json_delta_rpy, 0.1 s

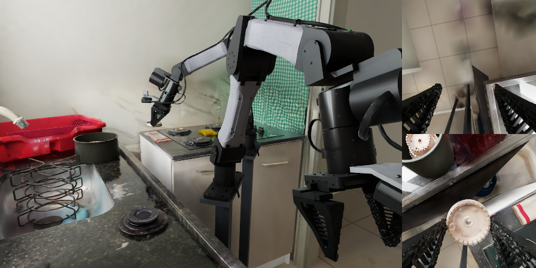R 402 -107 122, 44 17 -88, 32 -95 -2, 72. L -274 573 137, -19 26 -95, 80 60 0, 94. Camera -186 922 348, 33 -91 -23, -94 -34 0

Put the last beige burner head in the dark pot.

{"right": {"position": {"x": 11.5, "y": 23.1, "z": 3.0}, "rotation": {"roll": 0.0, "pitch": -0.3, "yaw": 2.4}, "grip": 0.61}}
